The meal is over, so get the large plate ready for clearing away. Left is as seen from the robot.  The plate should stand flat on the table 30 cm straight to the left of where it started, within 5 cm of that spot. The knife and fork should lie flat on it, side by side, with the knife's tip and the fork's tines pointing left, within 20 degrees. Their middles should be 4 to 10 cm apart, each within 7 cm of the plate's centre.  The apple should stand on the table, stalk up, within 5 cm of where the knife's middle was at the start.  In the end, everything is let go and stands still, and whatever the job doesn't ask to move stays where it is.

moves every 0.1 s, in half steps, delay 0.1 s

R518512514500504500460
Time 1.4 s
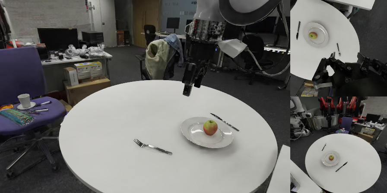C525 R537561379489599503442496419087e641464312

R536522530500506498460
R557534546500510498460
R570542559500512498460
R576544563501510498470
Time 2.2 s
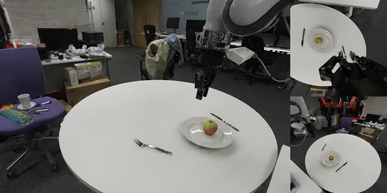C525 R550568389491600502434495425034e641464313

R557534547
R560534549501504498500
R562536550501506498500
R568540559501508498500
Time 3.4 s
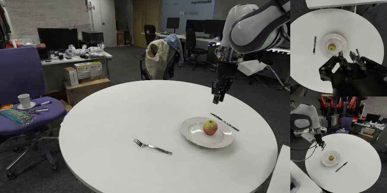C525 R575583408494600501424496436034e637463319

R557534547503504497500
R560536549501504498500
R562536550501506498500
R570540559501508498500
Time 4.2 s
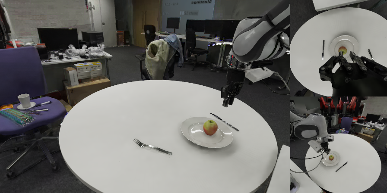C525 R592594420496600501418497443034e632463329

R555532554501506498500
R555536556501506498500
R555540556500506498500
R561544561500508498500
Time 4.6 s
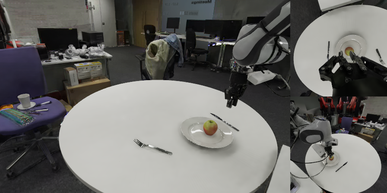C525 R600599427498600501415499447034e629464335

R548536552500506500500
R549544554500506500500
R549550554500508500500
R556560558500510498500
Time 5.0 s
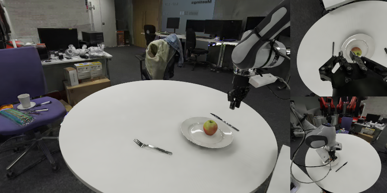C525 R608605433498600500413499451034e626466343

R547548548501506498500
R545558547501506498500
R537562542500506498500
R535566541500506500500
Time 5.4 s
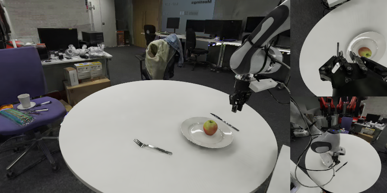C525 R615612438500600500410500456034e622469351

R534562539500506500500
R525556533
R515548527
R508540523
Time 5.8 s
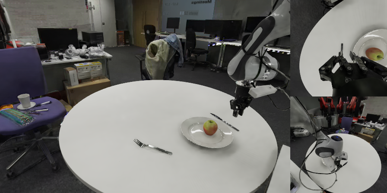C525 R619621441500600499409500459034e619474360

R503532520
R502526518
R504522516
R503520514
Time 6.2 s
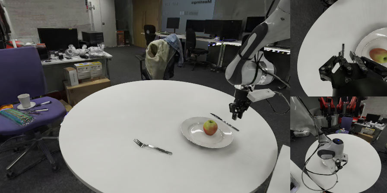C525 R620626442501600498409500459034e617477364

R505520513
R503518514
R503512514
R501508512
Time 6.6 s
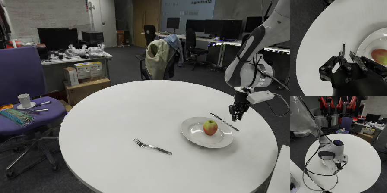C525 R620629443501600498409500459034e616478366

R501504512
R500500510
R500500510
R500500510
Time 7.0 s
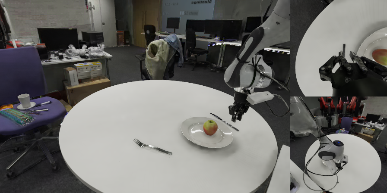C525 R620629443501600499409500459034e616479367

R502500508
R501500506
hold
hold
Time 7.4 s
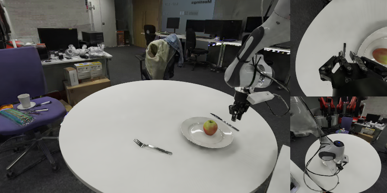C525 R621629444500600500409500459034e617479367

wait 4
R500506500
R500512500
R500516500
R500518500500498498500
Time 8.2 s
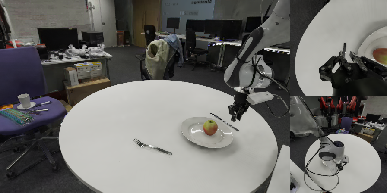C525 R620630444500600500409499459034e617479368

R502520500
R500518502
R500518502
R500518502
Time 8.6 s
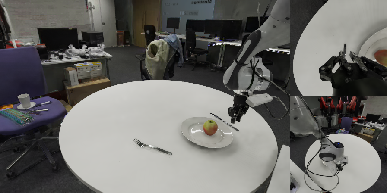C525 R620633444500600499409500458034e616481369

R500516502
R500516502
R500518502
R500516502500498500500
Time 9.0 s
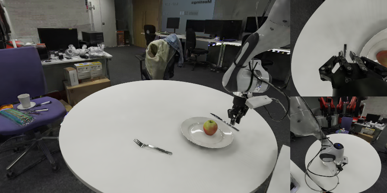C525 R620635444500600499409500458034e615482371

R500518502
R500518502
R500516502
R500514502
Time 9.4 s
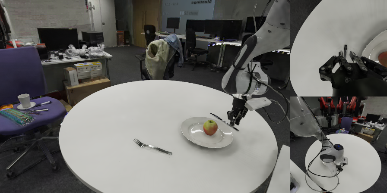C525 R620638444501600499410500457034e615484373

R500514502
R500514502
R500514502
R500514502
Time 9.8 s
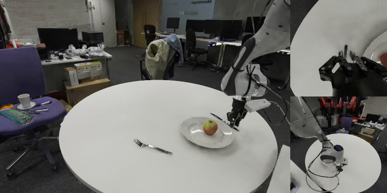C525 R620640444501600499410500457034e615485374

R500514502
R500514502
R500514502
R500500500
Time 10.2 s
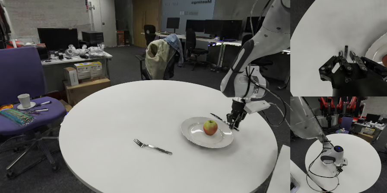C525 R620642444501600499410500457034e615486375

hold
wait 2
R500500500500500500465
R500500500500500500465
R500500500500500500468
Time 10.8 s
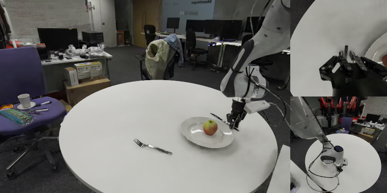C525 R620642444500600500410500457027e615486375

R503502497500500500478
R503502497500500500488
R503502497500500500489
R501502498500500500489
R501502498500500500489
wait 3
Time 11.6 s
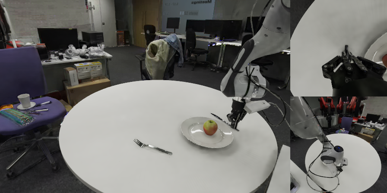C525 R620642445500600500410500457011e615486375

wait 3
R499480496
R499456496
R499442496500484498490
R497428497500470498490
R490422492498456499490
R483422488496450501490
R472428488496446501490
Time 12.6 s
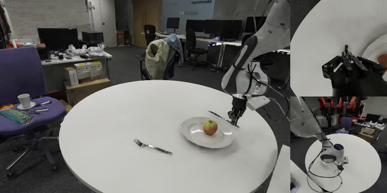C525 R620636446501600501417501445011e616483373

R466436488496444499490
R458450488496442499490
R452460489496442499490
R452468489496442499490
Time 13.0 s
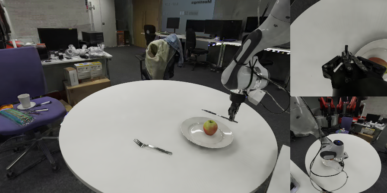C525 R615631447500600502435502424011e617480369

R453472493496442499490
R456474497495442497490
R457472502495442497490
R458472506495442497490
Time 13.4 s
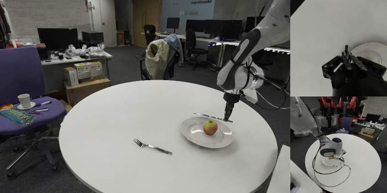C525 R607631446500600502460501408011e616480369

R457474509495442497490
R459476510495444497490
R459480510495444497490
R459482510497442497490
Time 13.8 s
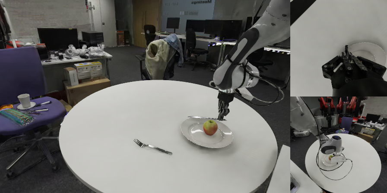C525 R600629447499600501488501401011e616480368

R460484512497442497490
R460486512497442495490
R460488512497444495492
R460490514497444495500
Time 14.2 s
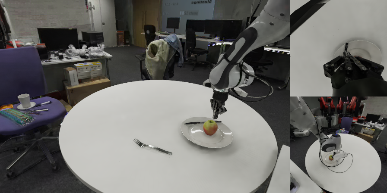C525 R592629448498600502517502401000e615481369

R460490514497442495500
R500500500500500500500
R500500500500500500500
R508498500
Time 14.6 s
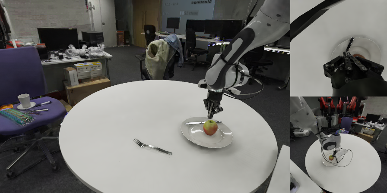C525 R588629448498600501534502406000e615482370

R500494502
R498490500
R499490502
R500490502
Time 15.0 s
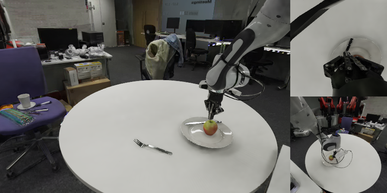C525 R588630448498600501534502406000e615482371

R502490501
R502490501
R502490501501500498540
R502492501500500498540
R502496500500502498540
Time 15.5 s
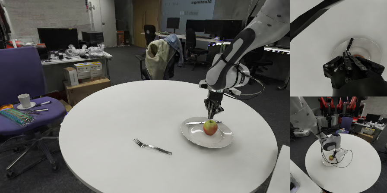C525 R587629448498600502535503406007e615482370

R503498497500502498540
R503500495498502499540
R503500495498502499540
R503500495498502499540
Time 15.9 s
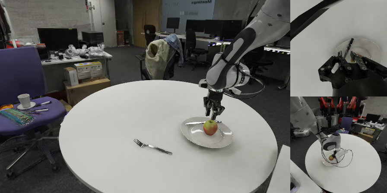C525 R587628449498600503535503406044e615481370

R503500495498502499538
R503500495498500500529
R501500498500500500520
R500500498500500500510
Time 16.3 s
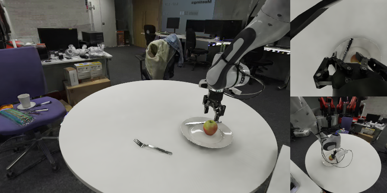C525 R588629448498600502534502406081e615481370

hold
hold
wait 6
R500472498
R500444498500498498500
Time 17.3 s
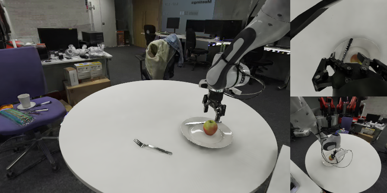C525 R588628448498600502534502406087e615481369

R489436472
R480438452500496498500
R476452436
R479468439
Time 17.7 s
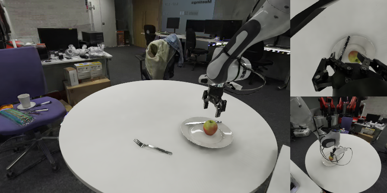C525 R586621445499600501535502406087e616477364

R484482444500498498500
R486492454
R488498462
R488498470500498498500
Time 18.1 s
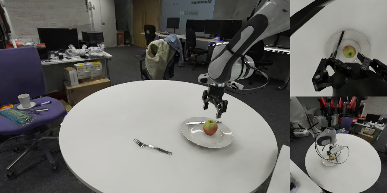C525 R583618437500600501536501407087e616473358

R488498478
R487498483
R488498484
R488498484
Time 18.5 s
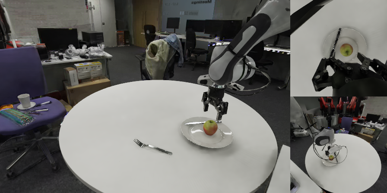C525 R582618432500600500537499407087e616472356

R488498486
R490498492
R491498498
R493498504
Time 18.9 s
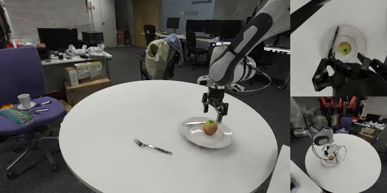C525 R581618430501600499537499407087e616472355

R493498506
R493500506
R496500507
R500500506
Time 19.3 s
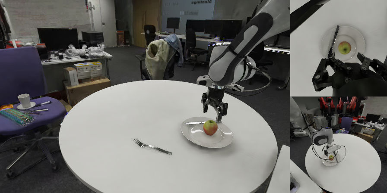C525 R580617430501600500537499407087e616472354

R501502506
R503502503
hold
hold
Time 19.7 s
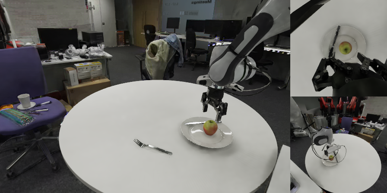C525 R580617430500600501537501407087e616472354

hold
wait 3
R504526499
R506546499
R508554498
